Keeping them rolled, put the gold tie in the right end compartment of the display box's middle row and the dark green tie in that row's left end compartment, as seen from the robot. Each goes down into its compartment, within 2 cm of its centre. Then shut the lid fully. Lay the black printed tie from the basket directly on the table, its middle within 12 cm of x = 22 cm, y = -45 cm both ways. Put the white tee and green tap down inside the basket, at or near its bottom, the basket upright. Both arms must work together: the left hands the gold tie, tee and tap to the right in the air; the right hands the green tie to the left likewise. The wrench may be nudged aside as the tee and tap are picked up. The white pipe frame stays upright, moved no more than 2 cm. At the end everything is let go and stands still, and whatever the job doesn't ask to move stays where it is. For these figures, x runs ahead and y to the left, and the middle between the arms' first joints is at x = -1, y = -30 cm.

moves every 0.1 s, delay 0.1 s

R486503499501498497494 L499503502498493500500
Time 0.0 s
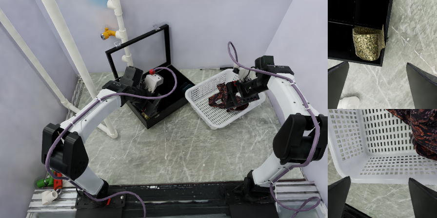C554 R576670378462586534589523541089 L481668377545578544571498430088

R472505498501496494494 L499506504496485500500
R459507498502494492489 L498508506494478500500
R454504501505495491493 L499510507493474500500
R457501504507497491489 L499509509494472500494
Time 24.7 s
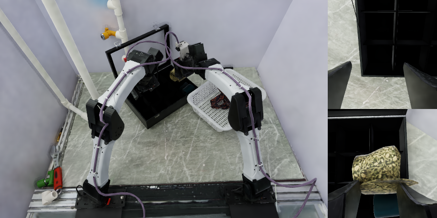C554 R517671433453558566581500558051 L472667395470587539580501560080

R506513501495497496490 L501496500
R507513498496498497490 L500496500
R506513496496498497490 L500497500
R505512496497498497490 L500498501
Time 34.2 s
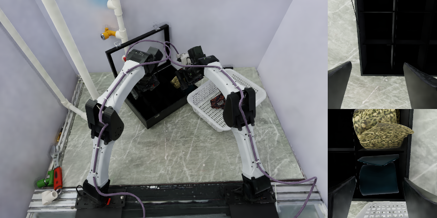C554 R528688425466583545580500560073 L472666395471587540580500560080

R500512499
R500507500
R500507499
R499506500
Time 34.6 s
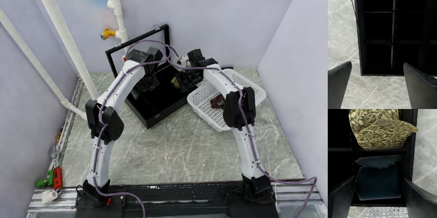C554 R528692425467583544580500560073 L472666395471587540580500560080

R499508499
R499509500
R500509499
R500508499
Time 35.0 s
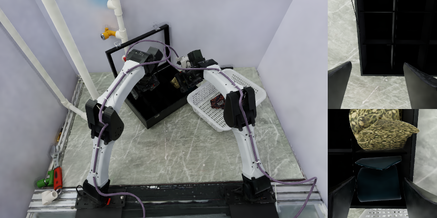C554 R528692425466582545580500560073 L472666395471587540580500560080

R501507499
R501506498
R501506498
R501507498
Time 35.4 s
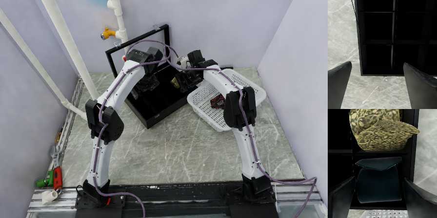C554 R528693425466582545580500560073 L472666395471587540580500560080

R502506498
R502505499
R502502499
R502502499
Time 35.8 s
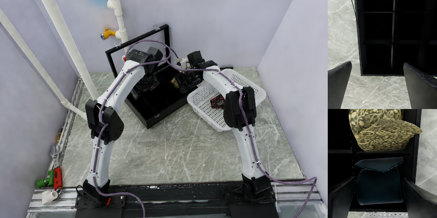C554 R527694425466582545580500560073 L472666395471587540580500560080

R501502499
R502502499
R501502499
R502502499
R501502499
R501501499
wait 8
R500501499499500500460
R500501499499500500460
R498500500500499501469
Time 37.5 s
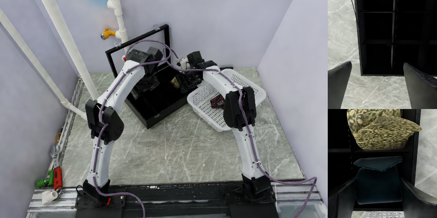C554 R528694425467583545580499560057 L472666395471587540580500560080

R497500500500499501481
R497499500500499501481
R498500501500499501481
R499497501
R498494501
R497487501
